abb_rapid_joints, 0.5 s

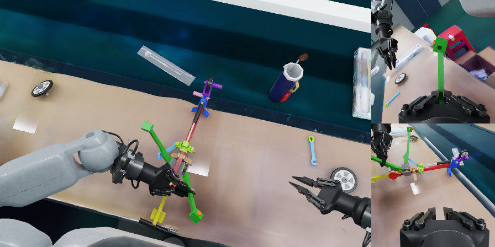R joints 13 -17 -77 110 50 9 -50, 310 -292 175, 29 74 -61, 93 -37 -1, 18. L joints 53 -34 14 -124 3 -13 47, 210 -28 157, -13 -88 -46, -78 37 -50, 10. Camera 136 -28 1060, 28 7 -96, 24 -97 0
T_ROB_R: MoveAbsJ [13.1,-17.2,-77.3,110.1,49.8,9.3,-50.3], vmax, fine, tool0;
T_ROB_R: g_MoveTo 18.1;
T_ROB_L: MoveAbsJ [53.4,-33.6,13.9,-123.5,3.0,-12.5,47.3], vmax, fine, tool0;
T_ROB_L: g_MoveTo 9.8;

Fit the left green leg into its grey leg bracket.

T_ROB_R: g_MoveTo 17.7;
T_ROB_L: MoveAbsJ [52.3,-33.9,13.8,-122.5,1.8,-12.9,48.5], vmax, fine, tool0;
T_ROB_L: g_MoveTo 0.0;
